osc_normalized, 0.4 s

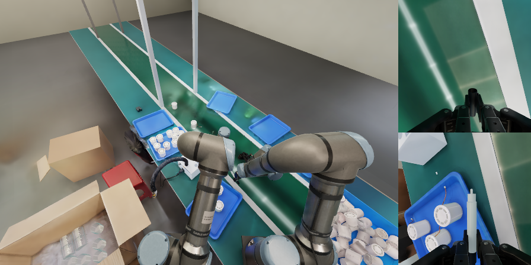R 410 -173 118, -21 48 -85, 34 -78 -53, 14. L 671 -77 58, 18 1 -98, -31 95 -4, 14. Camera -45 71 1126, 65 1 -76, 3 -100 1

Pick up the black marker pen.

[0.000, 0.000, 0.000, 0.000, 0.000, 0.000, 0.99, -0.011, 0.000, -0.097, -0.007, -0.003, 0.000, 0.22]
